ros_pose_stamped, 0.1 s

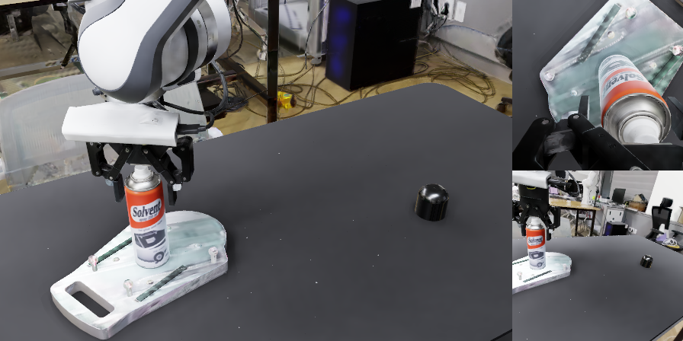R 546 284 130, 0 0 -100, 51 86 0, 73. Camera -139 426 611, 77 -35 -54, -42 -91 0
pose: {position: {x: 0.5460, y: 0.2838, z: 0.1303}, orientation: {x: 0.266, y: 0.964, z: 0.000, w: 0.001}}
gripper: {position: 0.0730}

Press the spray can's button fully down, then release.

pose: {position: {x: 0.5461, y: 0.2828, z: 0.1839}, orientation: {x: 0.266, y: 0.964, z: -0.001, w: 0.000}}
gripper: {position: 0.0725}
